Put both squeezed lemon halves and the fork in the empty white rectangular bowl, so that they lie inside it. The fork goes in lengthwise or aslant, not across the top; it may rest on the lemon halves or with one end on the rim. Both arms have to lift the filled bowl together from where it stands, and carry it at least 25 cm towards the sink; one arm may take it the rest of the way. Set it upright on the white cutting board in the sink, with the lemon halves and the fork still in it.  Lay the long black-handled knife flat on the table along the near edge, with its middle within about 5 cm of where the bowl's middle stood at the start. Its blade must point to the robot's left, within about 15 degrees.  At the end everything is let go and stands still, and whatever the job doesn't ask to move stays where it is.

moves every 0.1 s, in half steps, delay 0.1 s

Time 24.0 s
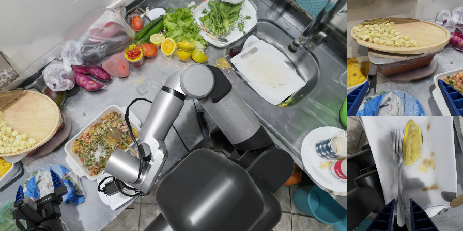C573 R475717254489599495463501593019e517632309 L389700252454528584588499548102e466722170

R534490562502512501500
R534496562500512500500
R535498563500512500533
R534500565500512500533
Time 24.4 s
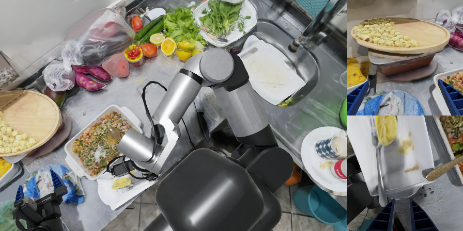C573 R481715267488599496471500596033e529630318 L389700252454528584588499548102e466722170

R534500565500512503519
R534500565500512503500e571488528
R535500563500512500500e571486522
R535498563500512500500
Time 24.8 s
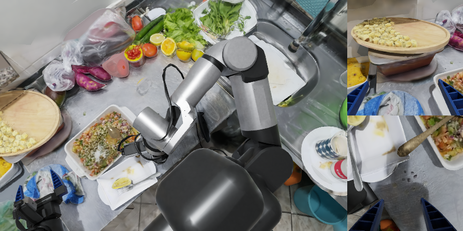C573 R488715280486599497479500598052e543629324 L389700252454528584588499548102e466722170

R534498562499512502500
R534500562499514502500
R534500562500514500500
R535500563500512500500
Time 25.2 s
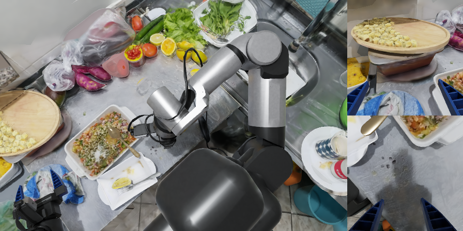C573 R495715293485599498487500599052e558629327 L389700252454528584588499548102e466722170

R535500563499512502500
R537500562499514502500
R537500562500514500500
R535500560500514500500
